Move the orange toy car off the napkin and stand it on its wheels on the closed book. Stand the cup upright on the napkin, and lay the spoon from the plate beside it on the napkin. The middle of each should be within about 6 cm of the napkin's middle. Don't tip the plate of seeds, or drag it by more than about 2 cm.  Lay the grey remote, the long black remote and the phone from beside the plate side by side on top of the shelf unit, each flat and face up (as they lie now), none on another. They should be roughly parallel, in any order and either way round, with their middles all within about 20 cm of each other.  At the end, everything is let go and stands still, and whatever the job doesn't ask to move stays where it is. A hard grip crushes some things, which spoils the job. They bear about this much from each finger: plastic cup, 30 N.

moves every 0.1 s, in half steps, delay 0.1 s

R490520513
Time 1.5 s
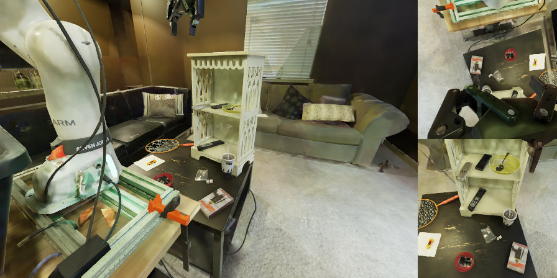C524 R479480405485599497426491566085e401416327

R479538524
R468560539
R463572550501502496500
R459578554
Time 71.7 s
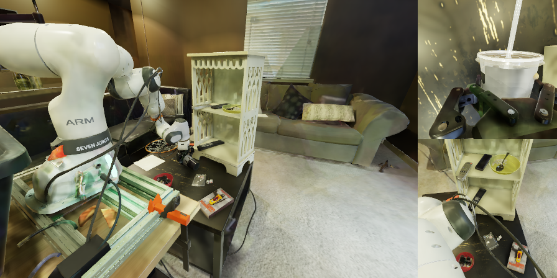C524 R459664512503598521567483572079e422516431

R498506493
R497506492
R497506492
R497506492
R497506492
R497506492
R497506492
R490496493500498506500
R484484496503496511500
R476476499507494515500
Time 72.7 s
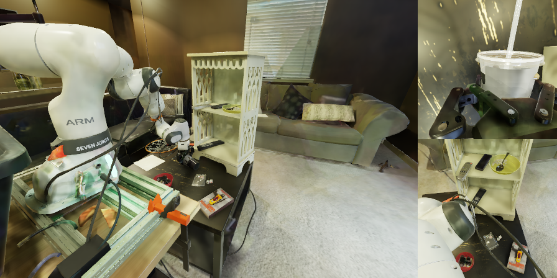C524 R459664512503598521567483572079e423517431

R470466502509492520500
R468458502513494524500
R469450503513494524500
R470444505515496525500
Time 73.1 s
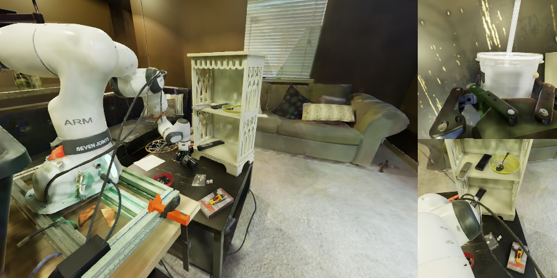C524 R455664513493597525566486574079e428515431

R472438506515496525500
R472436506517496525500
R470436505517496525500
R469436503517496525500
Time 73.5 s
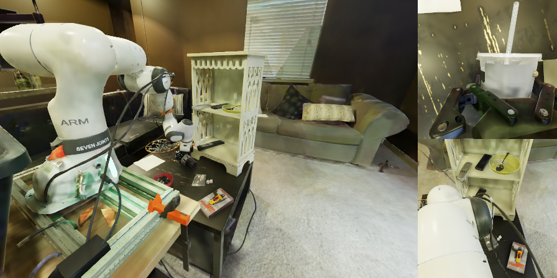C524 R453661514482593532567489573079e436512430

R469438503517496525500
R466438503517494525500
R463438503517494525500
R463438503519494527500
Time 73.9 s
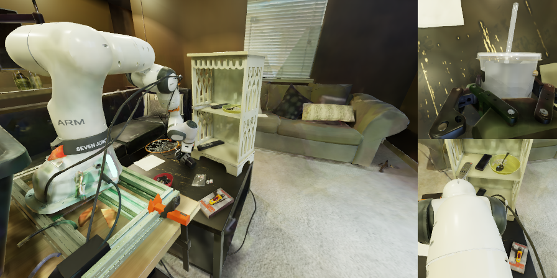C524 R451658515472588539569490572079e444510428

R462436505519494527500
R462436505519494527500
R461436506519496527500
R461438506519496527500
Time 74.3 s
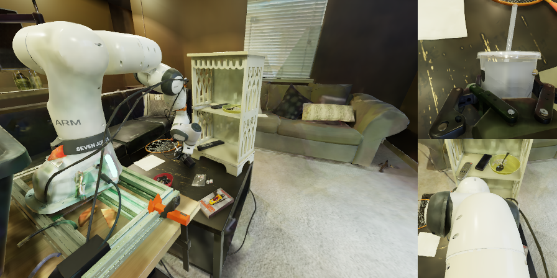C524 R449655516462581545569493572079e451509425

R459440508519496524500
R459442508519498524500
R461444509520498522500
R461444509520500522500
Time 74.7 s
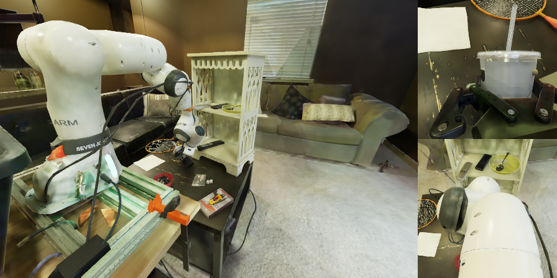C524 R447652517454573550570496571079e456509422

R462446511520500522500
R462448511520500522500
R463450512520502522500
R463450512522502521500
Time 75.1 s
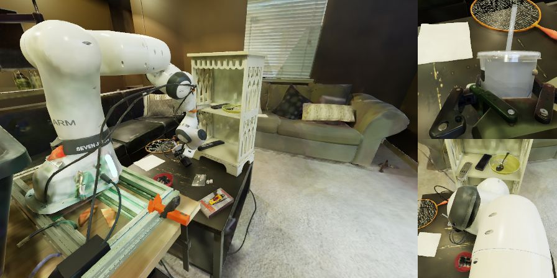C524 R444649517447564556572498570079e460510420

R462450513522502521500e520486491
R461448515522504521500e517484491
R462446516523504519500
R462438516523504519500
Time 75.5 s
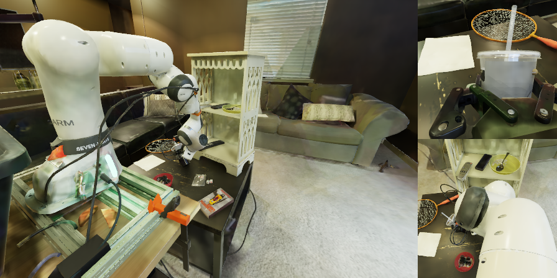C524 R442646518443555562574500568079e463512417

R464430518524506521500
R459416519526510522500
R455406521527510524500
R452396521527510521500e531450488
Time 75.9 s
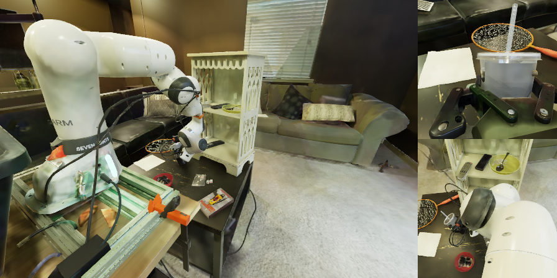C524 R438642520441544568576502565079e465513415

R451390519526510517500e528440494
R458406515519506510500
R466420509511502505500
R473430505509498503500
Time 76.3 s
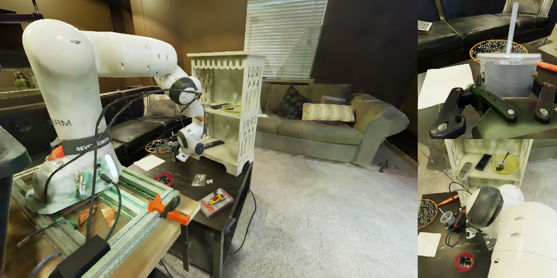C524 R435636522442534574579502561079e467512414

R479438502507498501500
R482442502507498501500
R480444500507498501500
R479448499
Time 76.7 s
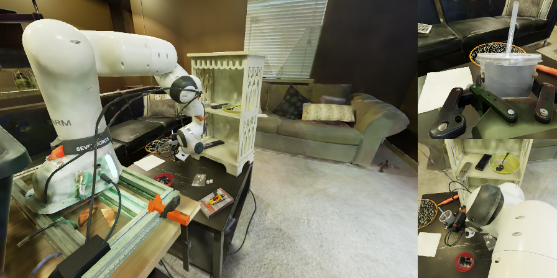C524 R435633523443532575580501560079e468510414

R476462493
R471478486
R470496482
R476508482
